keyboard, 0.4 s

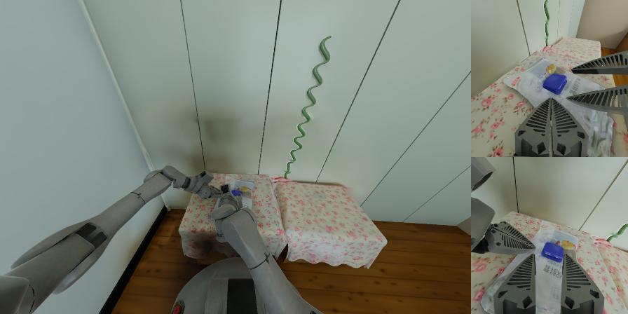R -9 581 494, 6 61 79, 97 -23 10, 71. L -66 616 536, 69 67 27, 37 0 -93, 0. Base. Camera 655, 0 54 84, 100 -1 0

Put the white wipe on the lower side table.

R> a2 r1 s5 i2 q18 l17 x12
